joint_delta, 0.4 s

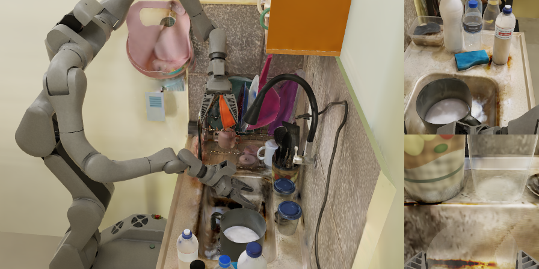R joints -43 -23 -39 -90 43 -21 -33, 621 -85 111, 81 10 -58, 9 -99 -5, 82. L joints -88 -11 -171 -115 -136 -52 -45, 480 -39 442, 9 -76 -64, -99 -12 0, 119. Camera 553 -1302 1246, -9 82 -56, 99 11 0

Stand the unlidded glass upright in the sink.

R503509490534487523512459 L501498500501496499498501
